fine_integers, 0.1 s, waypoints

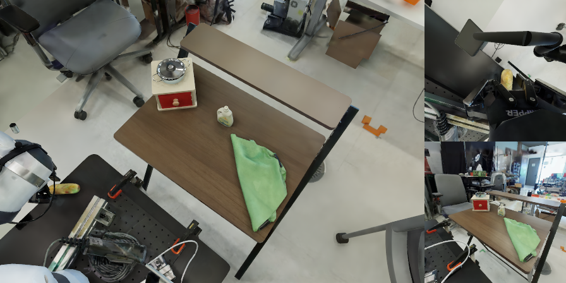R 153 300 24, 0 0 -100, 73 69 0, 56. Camera 265 -275 915, 35 30 -89, 65 -76 0
15307,30029,2409,-12390,-28810,-46,5634

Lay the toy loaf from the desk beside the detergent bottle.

15239,29835,2542,-12407,-28846,-28,5629
